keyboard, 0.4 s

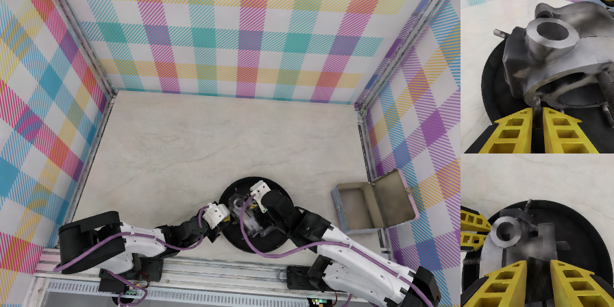R 100 852 281, -39 74 55, 78 -5 63, 21. L -4 932 271, 70 46 55, 62 0 -79, 8. Camera 1000, 1 88 48, 100 -1 0

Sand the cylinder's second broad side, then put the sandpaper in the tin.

R> a3 f6 s6 q1 x5 L> x5
